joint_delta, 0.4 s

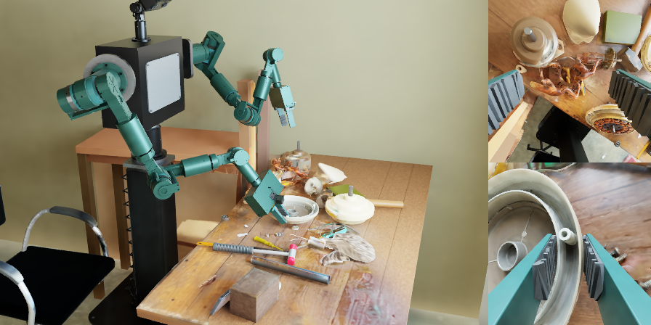R joints -71 104 69 -74 -17 63 52, 488 -9 52, 55 21 -81, -10 -94 -32, 24. L joints 32 102 -115 -121 53 143 4, 363 474 259, 30 0 -95, 61 -77 19, 80. Camera 943 -1675 890, -32 88 -34, 94 34 0

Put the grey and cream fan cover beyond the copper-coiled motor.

R538522451594477465575476
